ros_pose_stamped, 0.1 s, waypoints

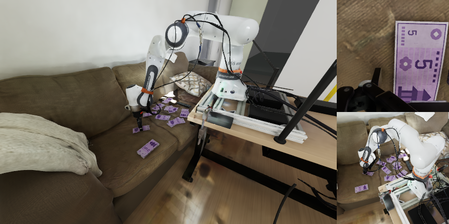R 485 334 157, -12 2 -99, -74 67 10, 88. Camera -76 812 779, 44 -70 -56, -85 -53 0
pose: {position: {x: 0.4851, y: 0.3337, z: 0.1569}, orientation: {x: 0.405, y: -0.912, z: -0.035, w: 0.049}}
gripper: {position: 0.0877}

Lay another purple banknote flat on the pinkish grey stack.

pose: {position: {x: 0.4840, y: 0.3354, z: 0.1560}, orientation: {x: 0.407, y: -0.911, z: -0.037, w: 0.050}}
gripper: {position: 0.0880}
